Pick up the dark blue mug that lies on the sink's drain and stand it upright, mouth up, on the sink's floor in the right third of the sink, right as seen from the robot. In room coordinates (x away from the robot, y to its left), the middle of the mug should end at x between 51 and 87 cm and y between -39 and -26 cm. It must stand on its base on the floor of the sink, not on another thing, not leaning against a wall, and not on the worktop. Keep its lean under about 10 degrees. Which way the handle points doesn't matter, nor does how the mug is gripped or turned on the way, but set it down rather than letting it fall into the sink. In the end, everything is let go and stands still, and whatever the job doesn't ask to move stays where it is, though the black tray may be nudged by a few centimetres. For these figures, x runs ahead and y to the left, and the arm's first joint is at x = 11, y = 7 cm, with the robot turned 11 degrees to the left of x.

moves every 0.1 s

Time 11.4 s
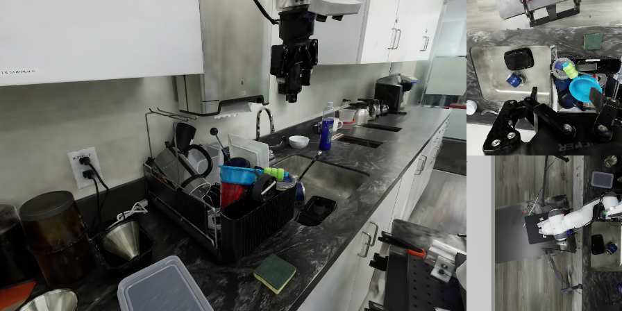C521 R537518395507599511426513434088e636445327

R508505511499503501460
R516511523498506501460
R523515533497508502460
R519513527498506502470
R518514527496509503480
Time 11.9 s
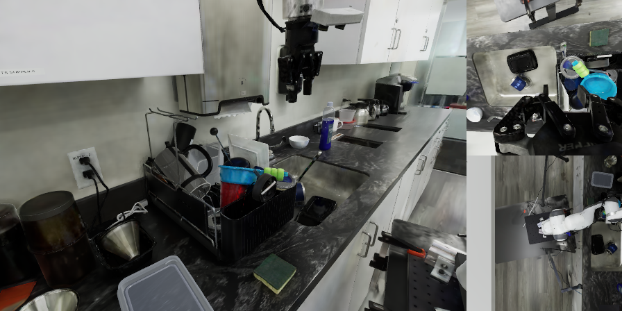C521 R543522404507599508421511440050e636444328

R518516527495513504490
R517515525494513504500
R518518529494516505500
R518520530494518505500
R516519527494517505500
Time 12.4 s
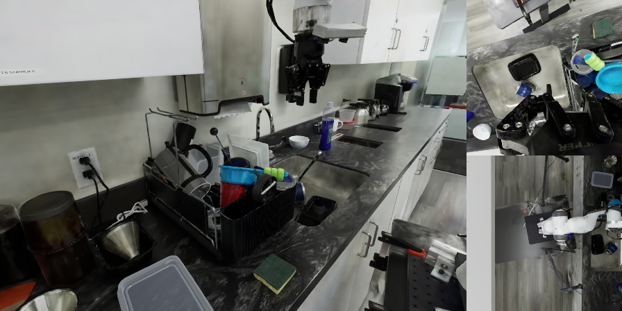C521 R551528415503600501411504454044e635444331

R516521528494518505500
R516523530494519505500
R515522528494518504500
R516523530494518504500
R515524531493519505500
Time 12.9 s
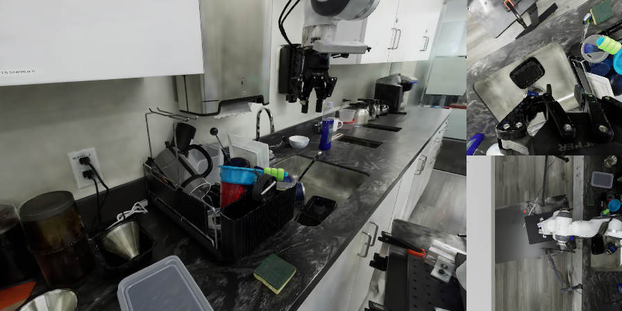C521 R559536426498600494404496474044e632444336

R514523530494518505500
R514524532494518505500
R514525533494519504500
R513523532494518504500
R513524534493518504500
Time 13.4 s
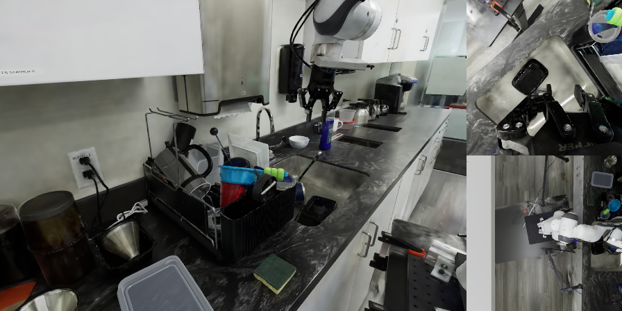C521 R566547437490599488401490495044e628445344

R512525536493519504500
R511524536494518504500
R511526537494519504500
R511527538494519504500
R511526536494518504500
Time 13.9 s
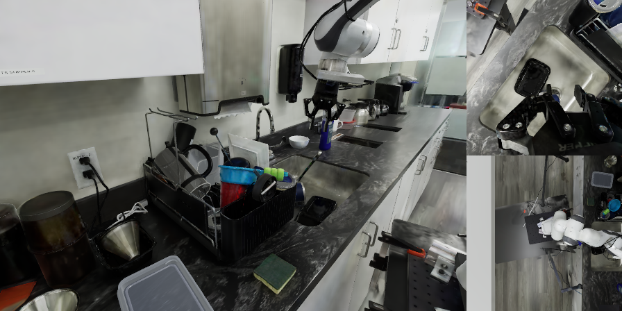C521 R573557448482597484403485518044e624448354

R511527537494518504500
R511528538493519504500
R510526537494518503500
R510528538493518503500
R509530538493519504500
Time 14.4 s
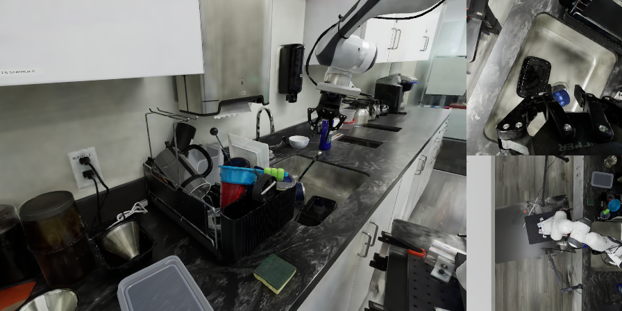C521 R579568459473594481410482540044e619452365

R508528536494518504500
R509530537494519504500
R509531538493519504500
R507527535494518503500
R508530536493518503500
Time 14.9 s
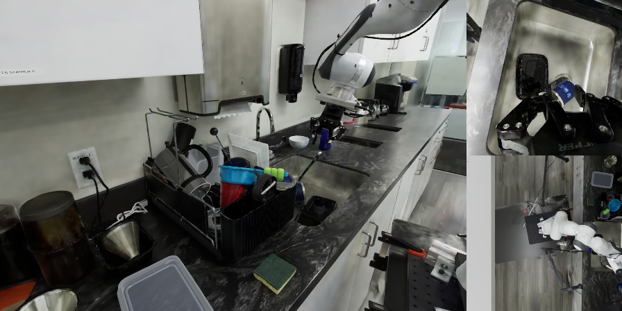C521 R583580469464591482422481560044e617459377

R507531536493519504500
R506527533494518504500
R506530533493519504500
R506531534493520504500
R503526530494517504500
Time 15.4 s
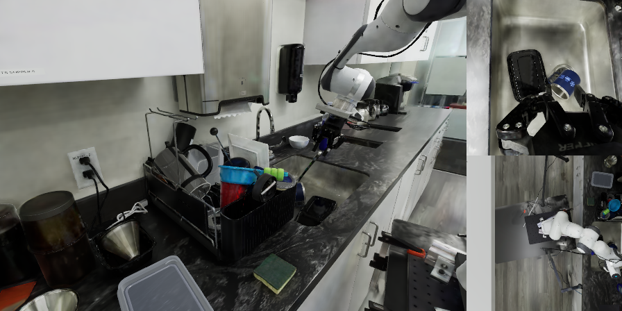C521 R588591479456588484438483577044e616468388

R503529531493518505500
R502532533492521505500
R500525528493517505500
R500529529493519505500
R498532530492521506500
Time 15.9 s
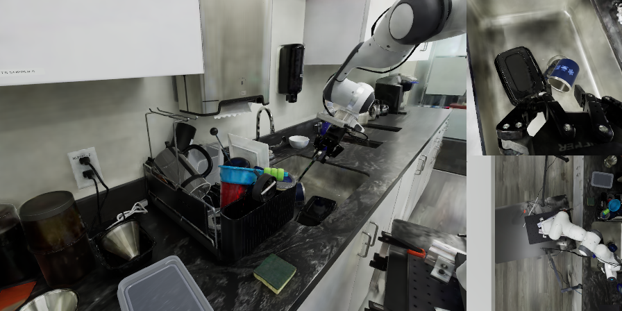C521 R590602486449585488458487590044e616478396

R497535532492524506500
R497539532491526506500
R496539530491527507500
R494537528491526507500
R494526523494519505500
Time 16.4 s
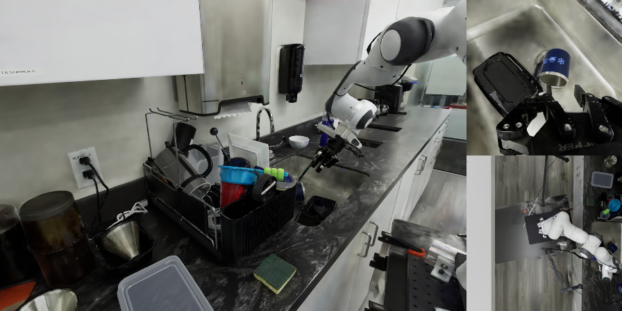C521 R590617494440580496487495599044e618488403

R492521519496514504500
R491516517497510503500
R490514515497508503500
R491514514498507503500
R492513513498506502500
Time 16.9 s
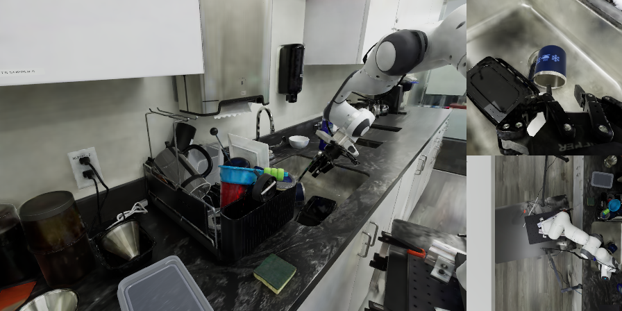C521 R588623496439579499496499600044e618494406

R493511512499506502500
R494509512499506502500
R494508512499505502500
R494508511499505502500
R495506511499505502500
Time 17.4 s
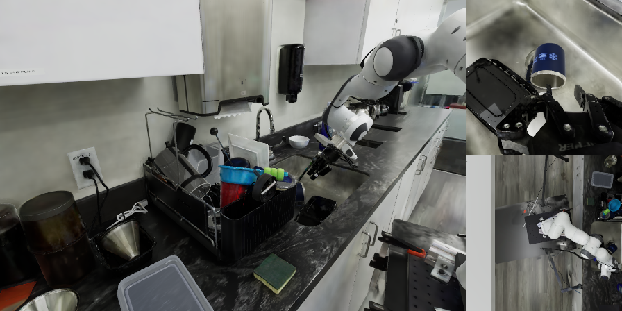C521 R587627497438579500500500600044e618497407

R495504510499504502500
R496502509499504502500
R497500509500503502500
R497499509500503502500
R497499509500503502500
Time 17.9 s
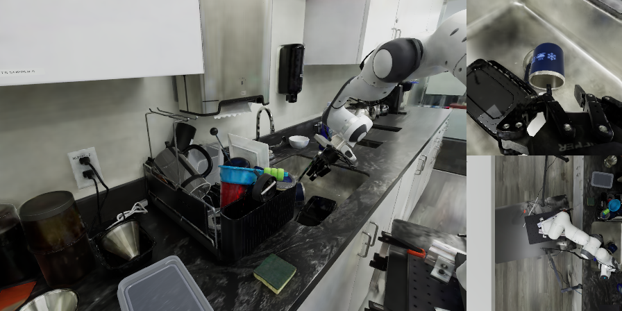C521 R587628498438578501501500600044e618498408

R497499507
R498500505
R499501502
hold
hold
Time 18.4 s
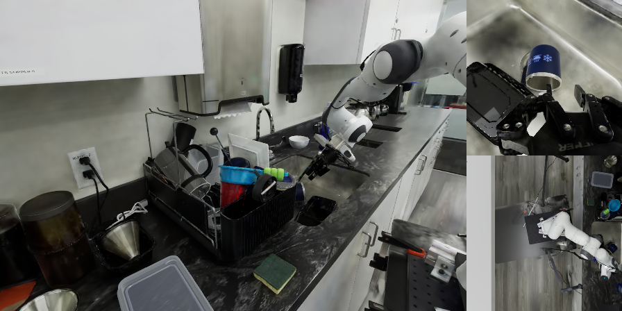C521 R586628500437577502503500600044e618500408

hold
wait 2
R495513501500501498500
R491527502500502497500
R491526502500502497500
R488530502500501497500
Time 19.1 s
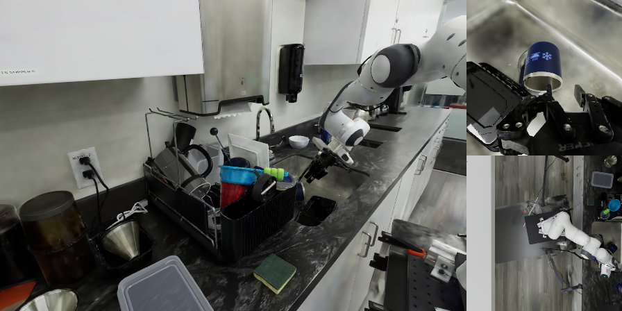C521 R584633500438578503505500600044e617503409

R486529503500501497500
R486527504
R489520503
R490517503
R491514503
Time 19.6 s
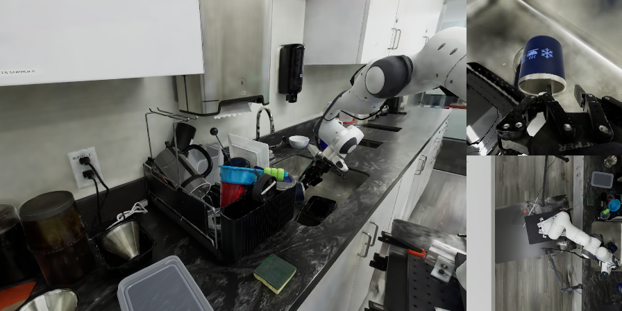C521 R580642500439579504506500600044e615509411

R492512503
R492511503
R492511502
R492511502
R493511501
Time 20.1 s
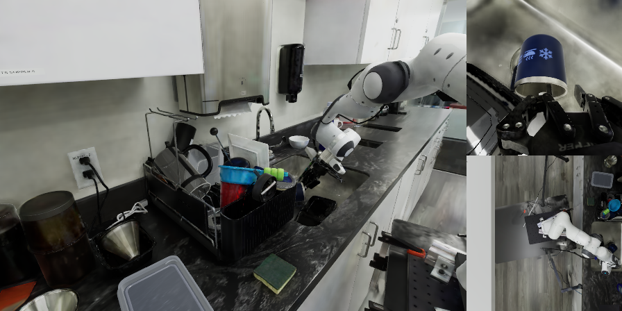C521 R578645501439579504507500600044e615513411

R493510501
R495508501
R496505501
R497503501
R498502501
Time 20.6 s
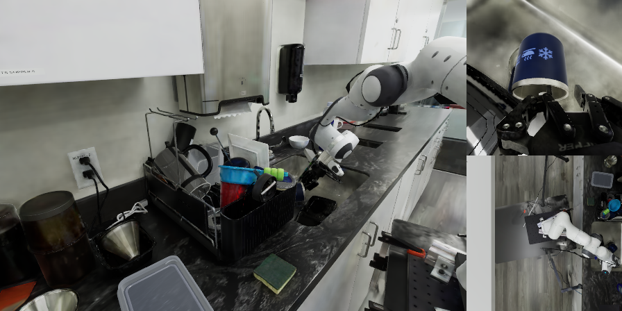C521 R577647501439579504507500600044e614515411

R498502501
R499502500
hold
hold
R502500500
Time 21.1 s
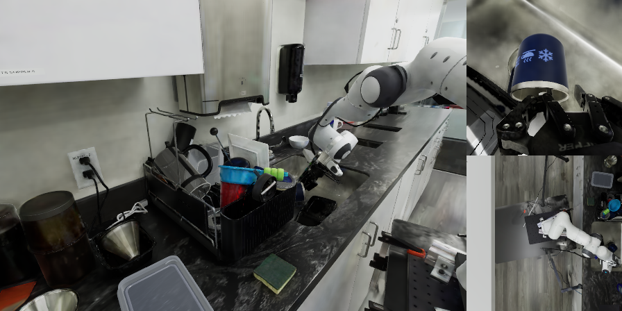C521 R576647501439580504506500600044e613515411

R502500500
hold
hold
hold
hold
R500500499499500500460
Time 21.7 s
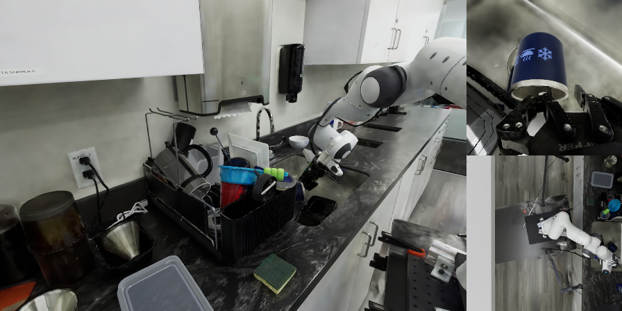C521 R576647501440580504506500600042e613515411

R500500499499500500460
R500500499500500500460
R500499499500500500471
R500499499500500500480
R500499499500500500490
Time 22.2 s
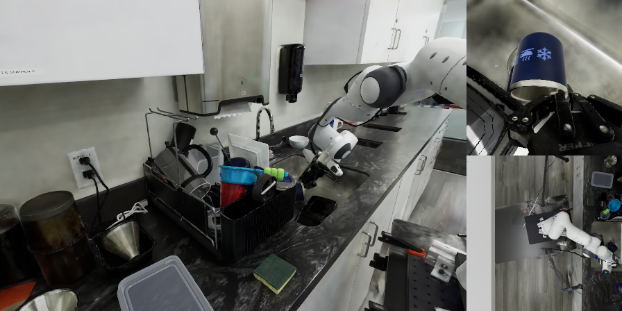C521 R576647501440580504507500600010e613515411

R500500499500499500491
R500500499500499500491
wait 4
R502484503503496497491
R504468506506492493491
R505461510510488488491
R507459511513484485491
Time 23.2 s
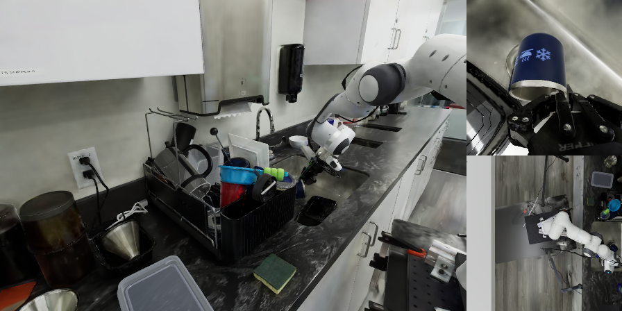C521 R577642504445584504499494600009e610512410

R506462509514483484492
R506466506514482483492
R508469504514482483492
R509471504514482483492
R510473505514482483492
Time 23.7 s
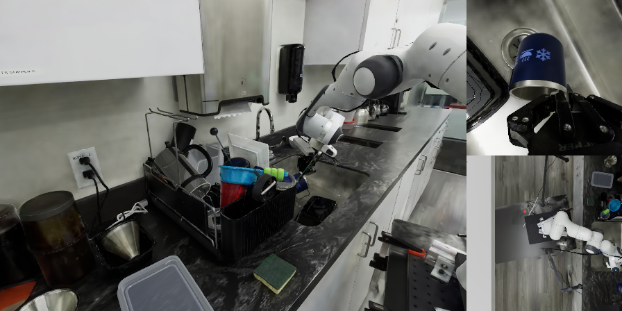C521 R577633510463592510475480595009e603506406

R510474505514482483492
R510475505515482483492
R510476505515482483492
R510478504515482483492
R510479503514482482492
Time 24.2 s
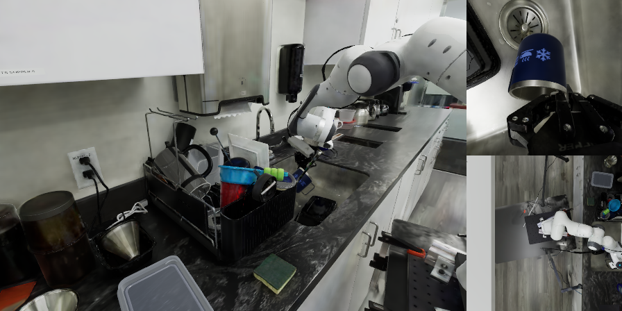C521 R579628514480596521450471582009e596503402

R510481502514482482492
R510482502514481482492
R510484501514481483492
R510485501514481483492
R510487500514481482492
